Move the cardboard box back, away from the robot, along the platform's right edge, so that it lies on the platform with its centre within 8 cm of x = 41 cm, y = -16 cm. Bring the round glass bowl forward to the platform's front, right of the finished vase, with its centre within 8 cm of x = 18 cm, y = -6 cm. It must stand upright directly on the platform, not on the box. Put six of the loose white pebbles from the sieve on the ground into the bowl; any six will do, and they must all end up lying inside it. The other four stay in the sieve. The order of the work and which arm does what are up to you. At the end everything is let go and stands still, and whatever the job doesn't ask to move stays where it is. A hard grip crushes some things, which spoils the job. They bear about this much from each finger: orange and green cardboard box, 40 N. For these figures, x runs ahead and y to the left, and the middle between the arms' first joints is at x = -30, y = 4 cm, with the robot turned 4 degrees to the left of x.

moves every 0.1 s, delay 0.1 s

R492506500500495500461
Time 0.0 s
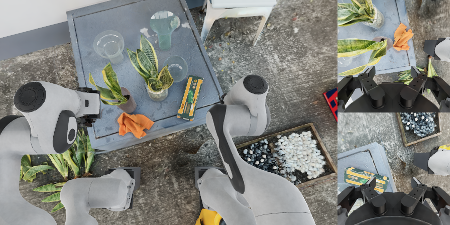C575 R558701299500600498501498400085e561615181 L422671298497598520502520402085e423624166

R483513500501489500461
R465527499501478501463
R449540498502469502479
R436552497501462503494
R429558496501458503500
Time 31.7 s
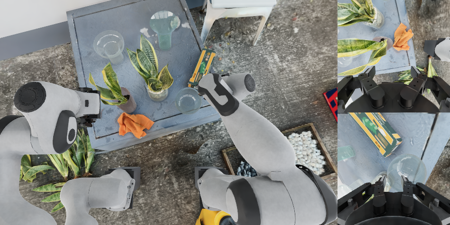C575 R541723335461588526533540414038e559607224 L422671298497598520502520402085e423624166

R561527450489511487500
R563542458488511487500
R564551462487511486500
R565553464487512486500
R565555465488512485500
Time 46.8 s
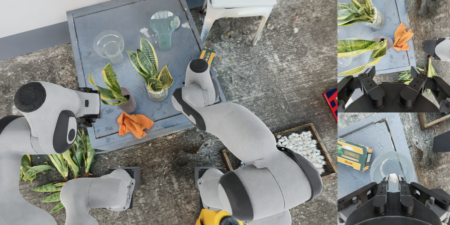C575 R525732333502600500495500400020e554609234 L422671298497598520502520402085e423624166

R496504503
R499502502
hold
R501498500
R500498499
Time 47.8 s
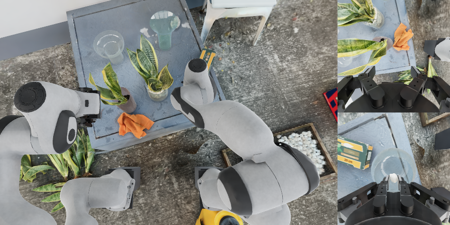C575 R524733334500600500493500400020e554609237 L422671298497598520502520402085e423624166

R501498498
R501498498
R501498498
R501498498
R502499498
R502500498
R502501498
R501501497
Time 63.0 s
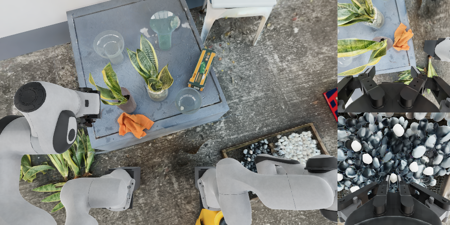C575 R657832226500600500536500407018e638666225 L422671298497598520502520402085e423624166

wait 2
R500487502
R500475502
R495452508
R488430514
R474420531
R461417546
R448424560499500503490
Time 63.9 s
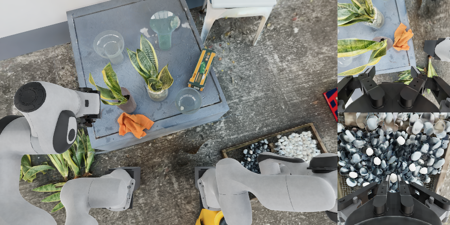C575 R656815233503600501537500407018e631652229 L422671298497598520502520402085e423624166

R441432567498501503490
R438439567498502503490
R438443566498502503490
R439444562498502502490
R440443559498502502490
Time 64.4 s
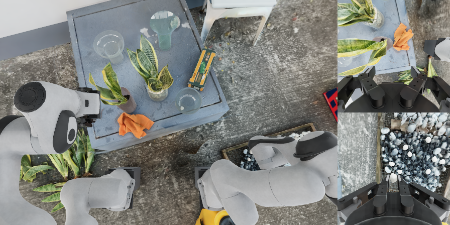C575 R639796259502600502538501407018e613633243 L422671298497598520502520402085e423624166

R438443556498502502490
R437442554498502501490
R435442551498502501490
R433443549499503501490
R429444547500503502490
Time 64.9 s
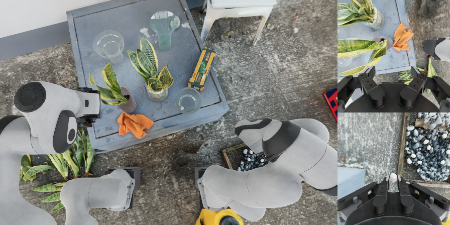C575 R618778285502600500538500408018e585618249 L422671298497598520502520402085e423624166

R428445544
R428446540
R429447537
R429447536
R428448537
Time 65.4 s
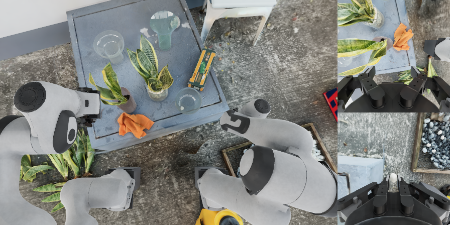C575 R589758307501600502536501407018e567609235 L422671298497598520502520402085e423624166

R426449536
R425451534
R423452531
R422453529
R421453526497501501490
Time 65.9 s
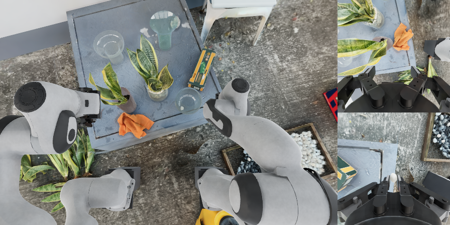C575 R564741321502600503537502407018e560607227 L422671298497598520502520402085e423624166

R419453525497501502490
R421458521497501502490
R424463519497501502490
R437484513496502503490
R450504510495502503490
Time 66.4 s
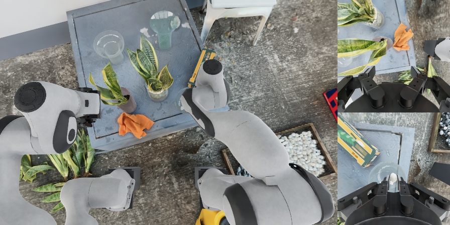C575 R535724332503600504538503407018e556607226 L422671298497598520502520402085e423624166

R467523505495502503490
R479533501494502503490
R487530500496501502490
R491524499497501502490
R492513499
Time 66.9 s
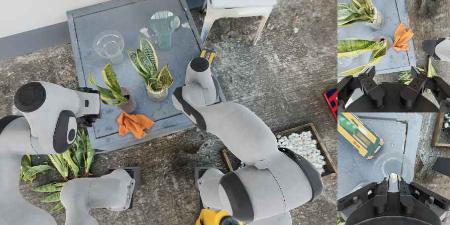C575 R526730334502600501537501407018e555609234 L422671298497598520502520402085e423624166

R493505498
R494500498
R494499498
R494500497
R494500497
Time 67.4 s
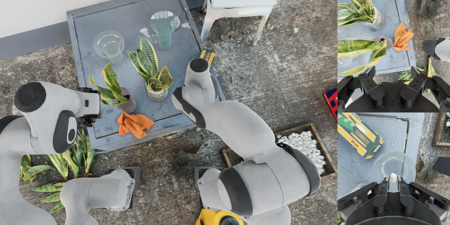C575 R526733335501600501537501407018e554609236 L422671298497598520502520402085e423624166

R494500496
R495500497
R497500497
R499500498
R500500498
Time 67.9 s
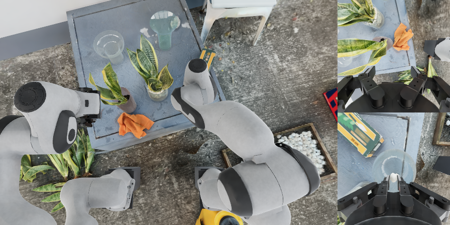C575 R524733334501600501537501407018e554609236 L422671298497598520502520402085e423624166

hold
hold
hold
hold
hold
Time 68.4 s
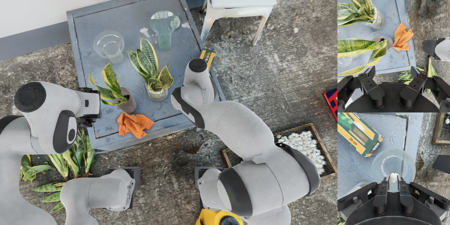C575 R524733334500600500536500407018e554609236 L422671298497598520502520402085e423624166

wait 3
R500508500
R500516500
R500527500
R500533500
R500534501
R500530501
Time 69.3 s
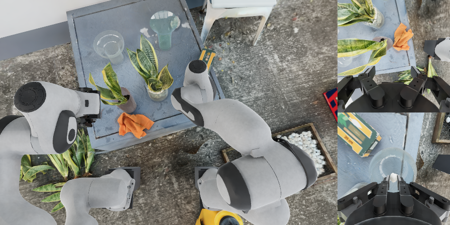C575 R524739333500600498536498407018e554611240 L422671298497598520502520402085e423624166

R501525501
R501519502503500499490
R502516501503499499490
R503514501503499498490
R503513501503499498490
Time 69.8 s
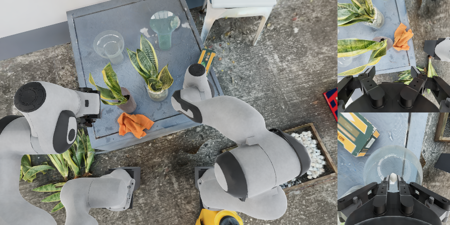C575 R523746333499600497536498407018e553612246 L422671298497598520502520402085e423624166

R503513501503499498490
R503513501504499498490
R503511501504499498490
R503508501504499498490
R503505501503499497490
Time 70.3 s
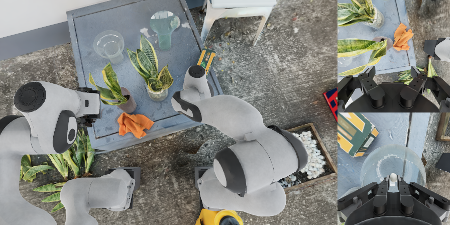C575 R523749334498600497536498407018e553613248 L422671298497598520502520402085e423624166

R503504501503499497490
R503503501503499497490
R503503501503500498490
R502503500503500498490
R502503499
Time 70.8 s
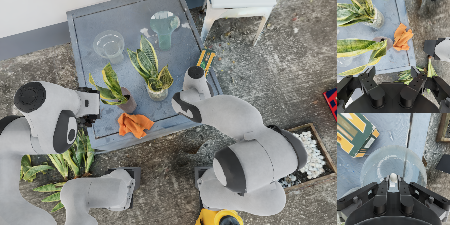C575 R524750334500600499536499407018e553613248 L422671298497598520502520402085e423624166

R501502499
hold
hold
hold
hold
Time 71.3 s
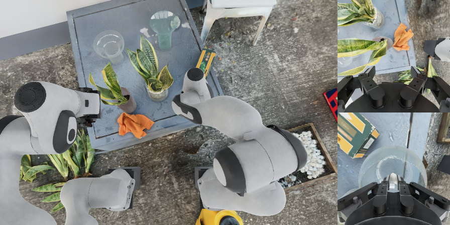C575 R524750334501600500536500407018e553613248 L422671298497598520502520402085e423624166

R500499500500500500514
R500499500500500500507
R500499500500500500507
hold
hold
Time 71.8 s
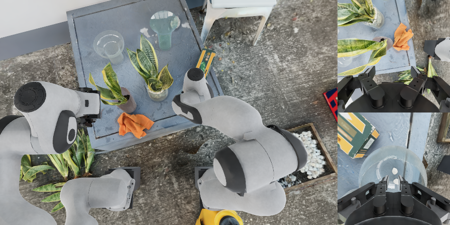C575 R524750334501600500536500407025e553613248 L422671298497598520502520402085e423624166

hold
hold
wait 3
R500488500
R500476500
R501453500
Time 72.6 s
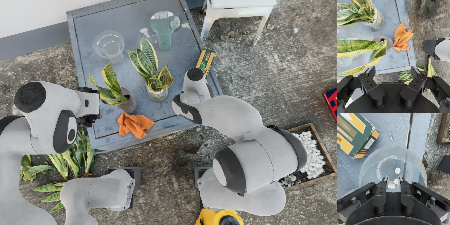C575 R524749334501600501536501407024e553612246 L422671298497598520502520402085e423624166

R501432498
R507428494
R513432489
R526456482498499503500
R538479478497498503500
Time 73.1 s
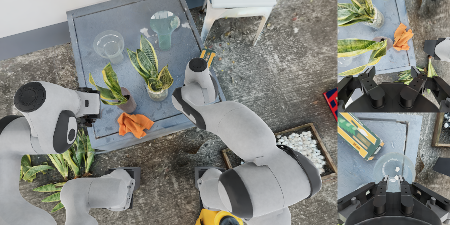C575 R527729335503600502536501407024e555609234 L422671298497598520502520402085e423624166

R555508472497498503500
R566528467497498504500
R572540463498498504500
R573544463499499504500
R571543462500499504500
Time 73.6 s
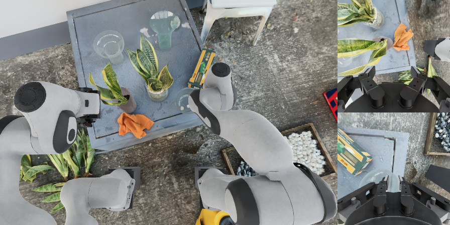C575 R550733327503600500537499407024e558607227 L422671298497598520502520402085e423624166

R570541462500498503500
R569541462500498502500
R570542462500497502500
R571544462500497501500
R572547462500497501500
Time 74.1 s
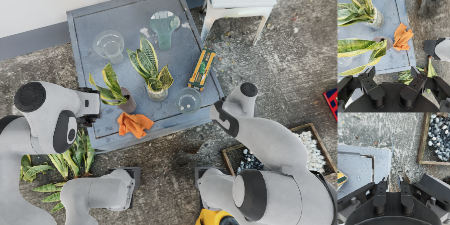C575 R581749312501600501538500407024e564608229 L422671298497598520502520402085e423624166

R572549461
R571550460499497500500
R570551459
R569551458
R569552456
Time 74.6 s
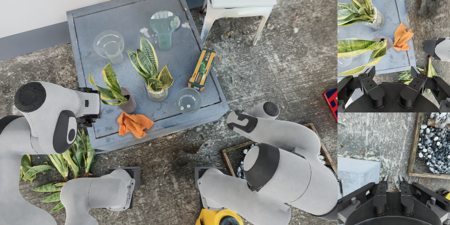C575 R606763298501600501540501408024e572611239 L422671298497598520502520402085e423624166

R569552456499498501500
R569552457
R568553458
R567554458499499501500
R566554457
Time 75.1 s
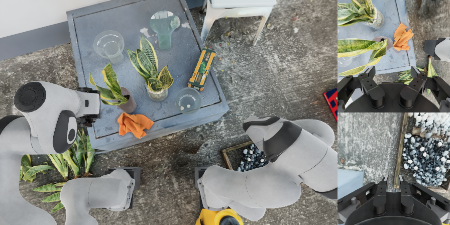C575 R635781278502600500542499409024e592621249 L422671298497598520502520402085e423624166

R564555456500499501500
R563555456
R561556457501498502500
R559558459501497502500
R548562469502497501500
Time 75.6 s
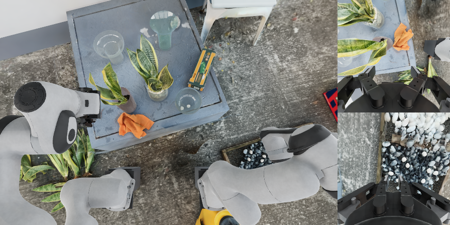C575 R658797258501600498542498409024e614636247 L422671298497598520502520402085e423624166

R537566479502497501500
R522560492
R512552501
R506538506
R504527507
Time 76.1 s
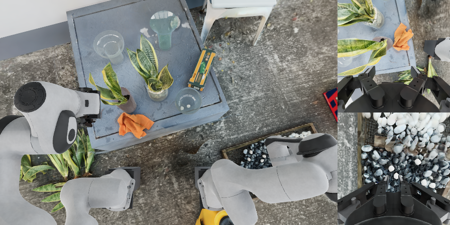C575 R667814251500600498543499410024e628651243 L422671298497598520502520402085e423624166

R504516506
R505509504
R504506503
R503505503
R502505502
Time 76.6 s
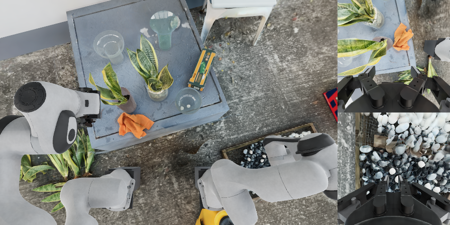C575 R667818252500600499544499410024e630655244 L422671298497598520502520402085e423624166

R502505502
R502505502
R502505500
R501504500
R501502500
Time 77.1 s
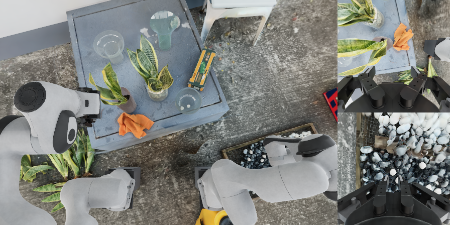C575 R668819253500600500545500410024e631656243 L422671298497598520502520402085e423624166

hold
hold
hold
hold
hold
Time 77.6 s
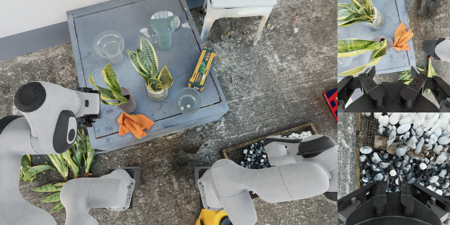C575 R668820253500600500545500411024e631657242 L422671298497598520502520402085e423624166

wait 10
R499508499500501500514
R499516499500501500514
R498521499500501500513
R499526499
R501527500
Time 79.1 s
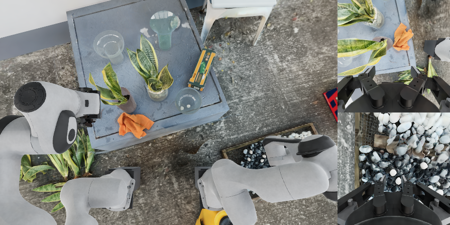C575 R667821253500600500545500411038e632658243 L422671298497598520502520402085e423624166

R502525501
R503522502
R504520502
R504518502
R503518502
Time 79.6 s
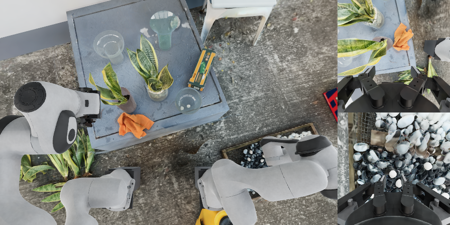C575 R667827252500600500545500411038e633663243 L422671298497598520502520402085e423624166

R503516502
R502513501
R502511501
R502509501
R503508502
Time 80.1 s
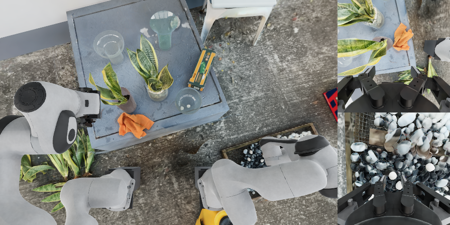C575 R667830252500600500545500411038e634666243 L422671298497598520502520402085e423624166

R503508502
R502507501
R501506501
R500504500
hold
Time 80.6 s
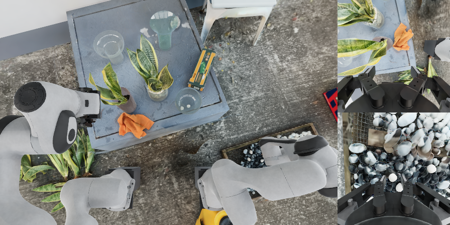C575 R667832253500600500544500410038e635668243 L422671298497598520502520402085e423624166

hold
R500498501
R500497501
R500498500
R499498500
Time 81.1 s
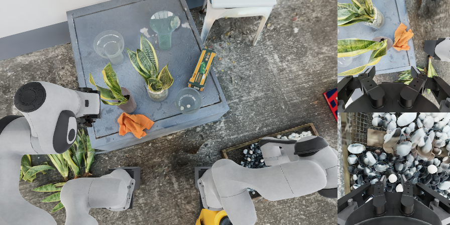C575 R668832253500600501544500410038e635668243 L422671298497598520502520402085e423624166

R499498500
R499498500
R499498500
R499498500
R499498500
R499498500
R500498500
R500498499
R499498499
R499498499
R499498499
R498499499
R498499499
R498499499
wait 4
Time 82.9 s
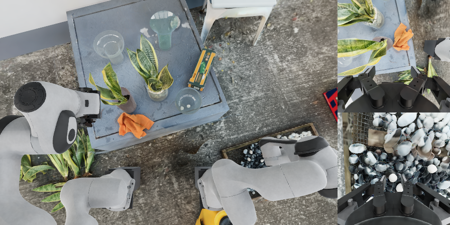C575 R667832253500600501544500410038e635668243 L422671298497598520502520402085e423624166

hold
R500500500499500500462
R500501500499500500462
R500501500499500500464
R500501500499500500479
R500501500499500500481
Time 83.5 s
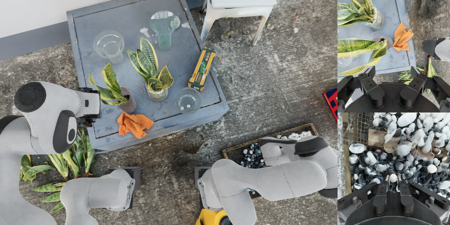C575 R667831253500600501544500410019e635668243 L422671298497598520502520402085e423624166

R500500500499500500481
R500501500500500500481
hold
hold
hold
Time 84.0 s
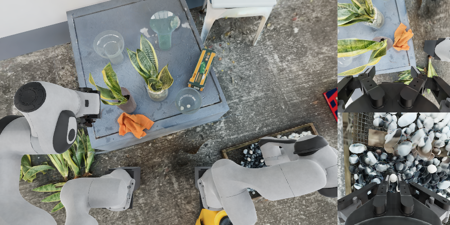C575 R667831253500600500544500410019e634667244 L422671298497598520502520402085e423624166

hold
R500489499
R500478499
R495455504
R488434509
R472424521
R457420533
R442427544
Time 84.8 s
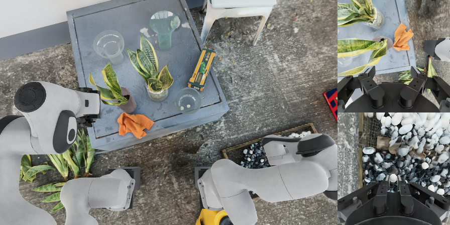C575 R664814257501600501544500410019e626652245 L422671298497598520502520402085e423624166

R434435549
R430441550
R431445548
R432446545
R434446542
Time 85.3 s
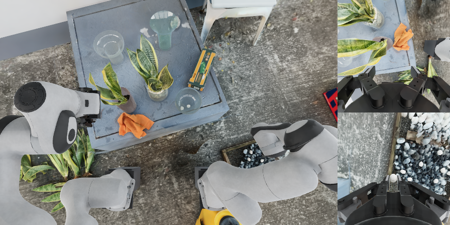C575 R639793278500600500545500411019e604631252 L422671298497598520502520402085e423624166

R435445541
R435445540
R433445540
R432445540
R431446538
